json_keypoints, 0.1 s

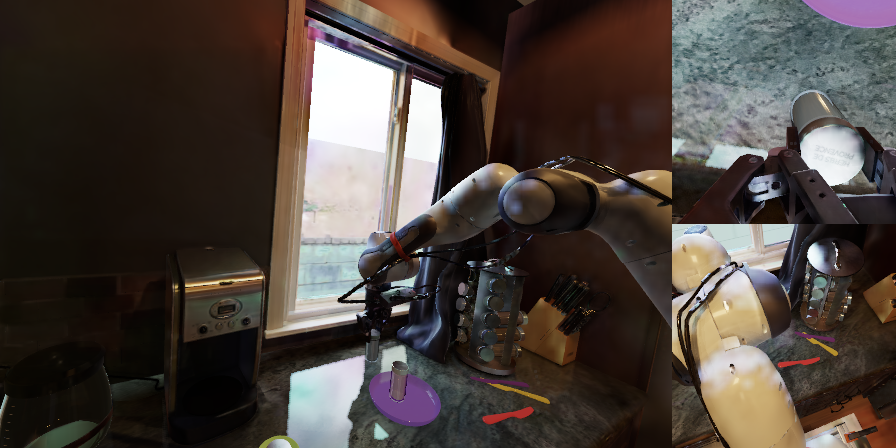R 680 24 88, 0 -3 -100, -11 99 -3, 45. Camera 41 577 528, 86 -51 -10, -50 -86 8
{"arm": {"points": [680.9, 27.3, 208.4, 683.8, -8.3, 89.4, 676.9, 56.0, 87.5]}}

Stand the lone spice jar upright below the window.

{"arm": {"points": [685.8, 28.1, 195.4, 686.4, 15.6, 75.4, 683.8, 40.2, 75.4]}}
